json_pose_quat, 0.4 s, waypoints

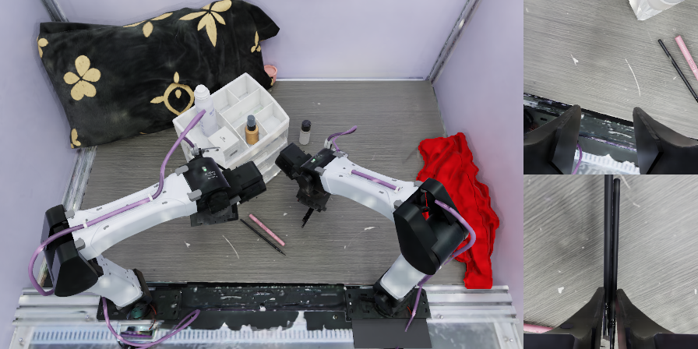R 246 -139 72, 35 -24 -91, -52 -86 3, 11. L 169 114 179, 44 21 -87, 20 -97 -13, 49. Camera -174 -10 966, 49 1 -87, -1 -100 -1
{"right": {"position": [0.246, -0.139, 0.072], "rotation": [0.071, 0.942, -0.259, 0.204], "gripper": 0.011}, "left": {"position": [0.169, 0.114, 0.179], "rotation": [0.089, -0.964, -0.083, -0.237], "gripper": 0.049}}

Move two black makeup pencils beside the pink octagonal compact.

{"right": {"position": [0.308, -0.212, 0.062], "rotation": [0.114, 0.832, -0.491, 0.234], "gripper": 0.000}, "left": {"position": [0.141, 0.004, 0.112], "rotation": [0.082, -0.945, -0.238, -0.207], "gripper": 0.050}}
